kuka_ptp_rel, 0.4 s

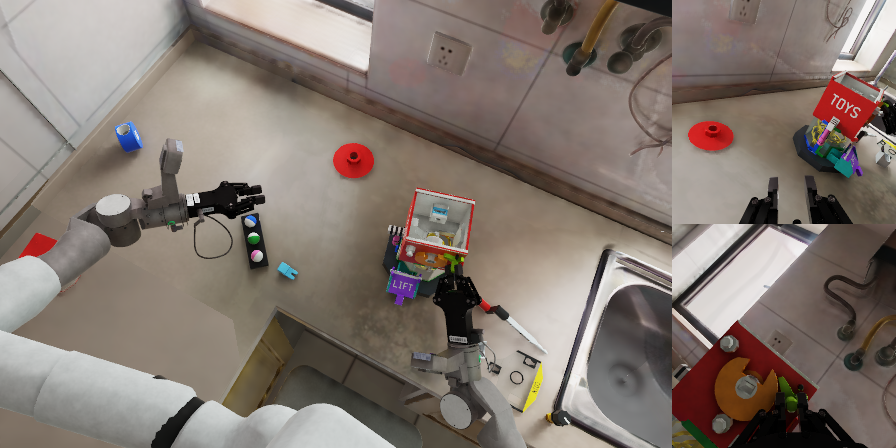R joints 32 48 -78 -105 -10 -8 -52, 443 -42 203, 75 52 42, 17 -75 64, 11. L joints -46 107 80 -103 -101 -12 -50, 400 369 208, 69 -70 -17, -62 -70 35, 24. Camera 99 26 1024, 36 19 -91, 47 -88 0

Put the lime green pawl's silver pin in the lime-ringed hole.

R: PTP_REL {A1 0.10, A2 0.07, A3 -0.14, A4 0.08, A5 0.05, A6 0.05, A7 0.00}
R: GRIP(21.2)
L: GRIP(24.7)
